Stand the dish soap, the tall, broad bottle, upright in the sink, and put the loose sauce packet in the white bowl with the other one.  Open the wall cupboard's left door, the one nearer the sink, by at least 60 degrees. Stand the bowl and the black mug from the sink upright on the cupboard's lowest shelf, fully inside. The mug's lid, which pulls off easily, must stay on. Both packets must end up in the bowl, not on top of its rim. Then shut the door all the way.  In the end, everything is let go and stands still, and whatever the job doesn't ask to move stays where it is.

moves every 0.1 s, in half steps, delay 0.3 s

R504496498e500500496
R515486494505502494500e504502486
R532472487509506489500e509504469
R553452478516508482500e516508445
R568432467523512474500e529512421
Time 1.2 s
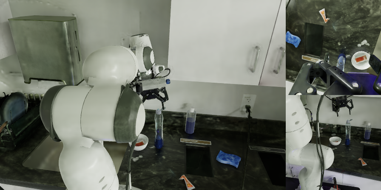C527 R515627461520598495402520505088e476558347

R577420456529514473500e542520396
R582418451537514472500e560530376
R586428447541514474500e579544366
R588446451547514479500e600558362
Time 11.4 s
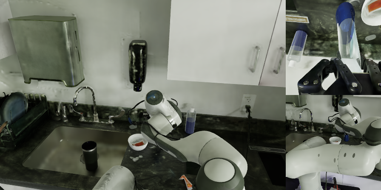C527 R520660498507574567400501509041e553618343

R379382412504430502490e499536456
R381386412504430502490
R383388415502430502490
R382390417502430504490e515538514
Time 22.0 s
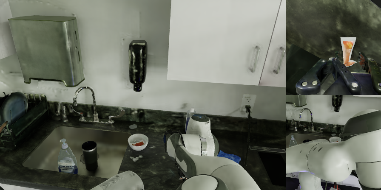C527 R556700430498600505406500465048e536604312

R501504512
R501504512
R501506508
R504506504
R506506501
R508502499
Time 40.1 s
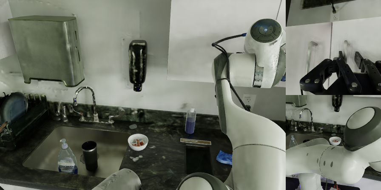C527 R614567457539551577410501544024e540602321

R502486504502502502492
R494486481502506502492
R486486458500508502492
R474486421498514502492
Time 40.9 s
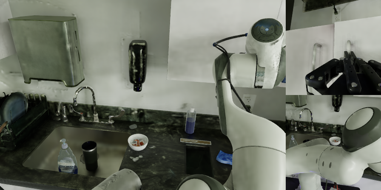C527 R614567453541552575413498549009e537602318

R396488330496522500492e394528380
R386488345498520500492
R381488358498520500492
R373488373500518500492
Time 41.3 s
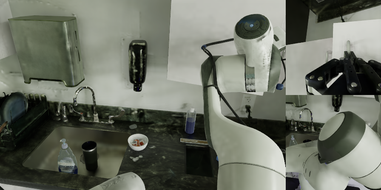C527 R605567432550556566421499561009e526601303

R368490383500518502492
R359490394500518502492
R354490403500518502492
R348490417500518502492
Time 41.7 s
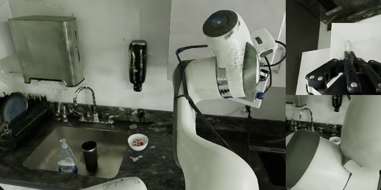C527 R588567411557560556430500571009e511603290

R345492427498518500492
R344492441498518502492
R342492451498518502492
R341492464500518502492
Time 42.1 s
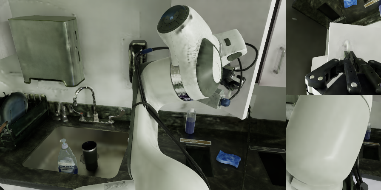C527 R567567397562563548439500579009e497606283

R342494475500520504492
R342494489498520504492
R345494497497520506492
R352494510493522505492e431446527
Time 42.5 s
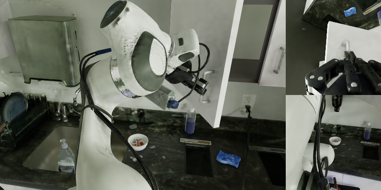C527 R543566390566564539449500586008e484606280

R359494517491524509492e431430539
R379494523489522511492
R395496525489520513492
R425494522489516513492
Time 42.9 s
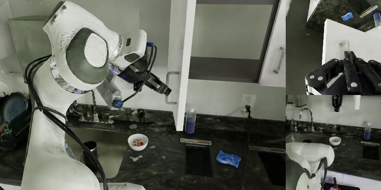C527 R518566390570563534458497591009e475604280

R448494516491512513492
R479494508491506513492
R500494502493500511492
R508494499493498511492
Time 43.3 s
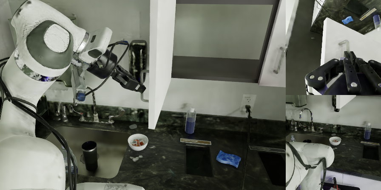C527 R501566394572564526467498594009e468597284

R510494497495498510492
R510494497495498510518
R510494497495498510518
R510494497495498510518
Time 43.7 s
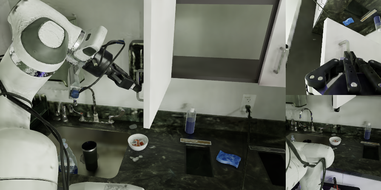C527 R499566395572565524469499595009e466594286

R510500499493498509507
R512508501491500509500
R507514507491500507500
R503510508493500505500
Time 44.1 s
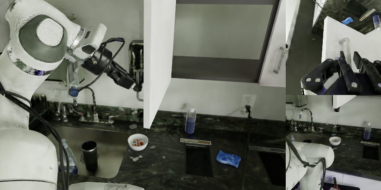C527 R499564394571565526468497595026e466594286

R499506506
hold
hold
R498498496
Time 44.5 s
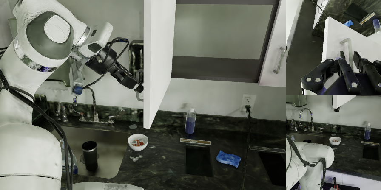C527 R501566394569569524468499595026e466593287

R498500496
hold
hold
hold
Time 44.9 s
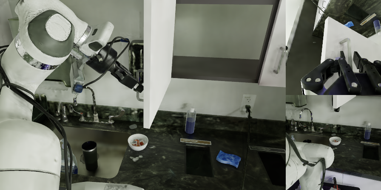C527 R501566395568569523468500595026e465592288

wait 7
R485488492
R469472489
R452452477500500502500
R443434468500500504500
R468438440492496515509
R495444419487492525509
R548468391482484538508
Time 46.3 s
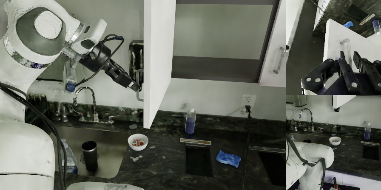C527 R496563392569569524468499595026e465592288

R589488371480478550500
R608500391485472547500
R609504419492466539500e602506491
R608508472502462522500e616518489
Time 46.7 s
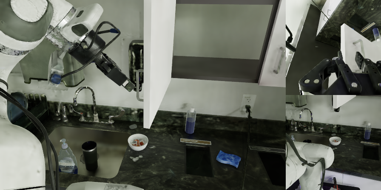C527 R496557376560577521464502593035e465593288

R612508510507460509500
R627510552515460492500
R642510584522458480500
R651516611529456473500
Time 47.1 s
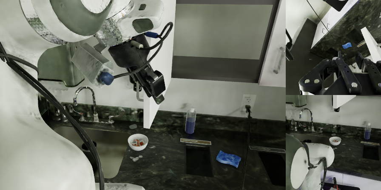C527 R512558362539588526449497586035e476595286

R653526627534454467500
R649530629536454468500
R643530626536452468500
R638528622536452470500
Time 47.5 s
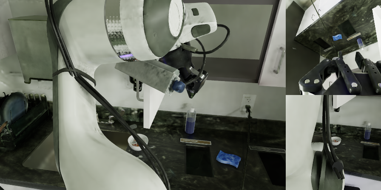C527 R533558372536583543431492572035e493601284

R634522619536452470500
R625518612535454472500e599596531
R615514607533458473500e581580533
R597510587527468475500
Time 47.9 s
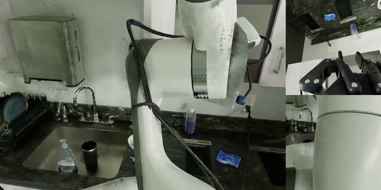C527 R556561390533569564415493552035e511614285

R579504571522476478500
R553496552516484482500e521516512
R538490540514488485500e504498504
R522488522507496489500
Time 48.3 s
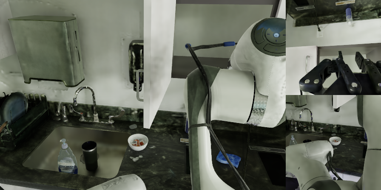C527 R574565404522555580405495530035e523625289

R503488506501502494500
R494488501498504496500e466464482
R492488501498504496500e468464482
R495490506496504496500
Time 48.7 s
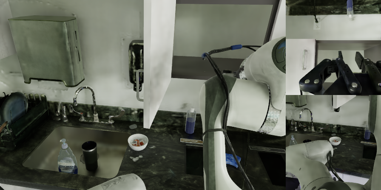C527 R580566409519549585403498523035e525628291

R497496510494506495500
R498498516494504495500
R496498518496504496500
R498498514
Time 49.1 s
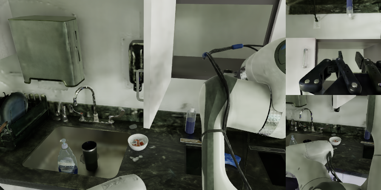C527 R579565407519548586403498523035e523627289

R499498506
hold
hold
hold
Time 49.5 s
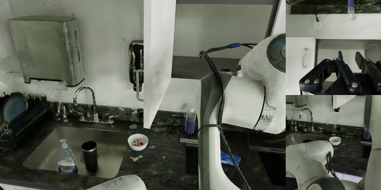C527 R579564410521548585403500524035e522625289

hold
hold
hold
hold
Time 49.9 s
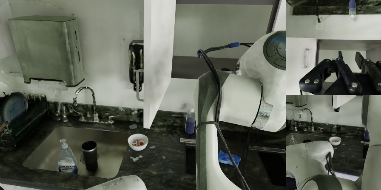C527 R579564409522549584403500525035e521623288

R489520513500494500500
R479542522498492502500
R466576538496488502500e482520484
R452600549496484500500e474528477
R441630558494480499500
R431648561492480499500
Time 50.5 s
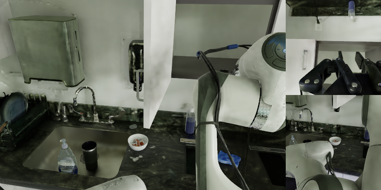C527 R578567411521551584403500524035e520623288

R420656566494476499500e475548475
R416656569496474500500e478548479
R416654567496474500500
R419648564496476500500
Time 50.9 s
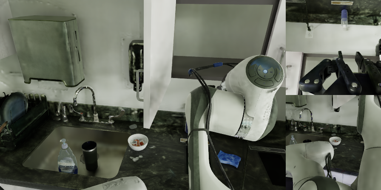C527 R572586421513556582401500515035e518625286

R421642564496476498500e493520493
R426638566496478496500e498506498
R434640567495480493500
R440644568491482493500
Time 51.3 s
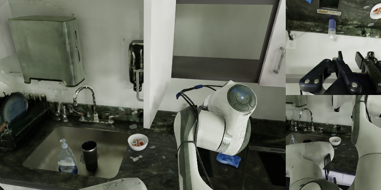C527 R560611433500560580400498502035e516628284

R441640576489482493500e533450530
R440634586489482493500e551434548
R439628602487482494500
R437624612485484494500
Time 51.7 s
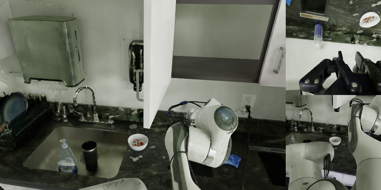C527 R548633443489560579401496489035e518630285

R434612624484484496500
R431604631484486500500
R434594640486488502500
R440586646486488502500
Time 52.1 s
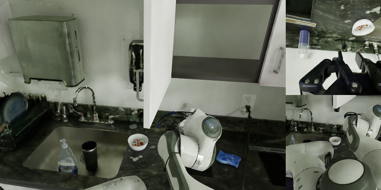C527 R537652456480562576402493480035e527623293

R439582652487488505500e600484692
R437580654487490505500e587504699
R439580648490490503500
R440582640492490503500
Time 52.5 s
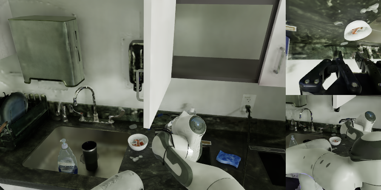C527 R524667475469564570405484472035e542617314

R456580610496494500500
R469576581
R485562545
R496548520501502494500
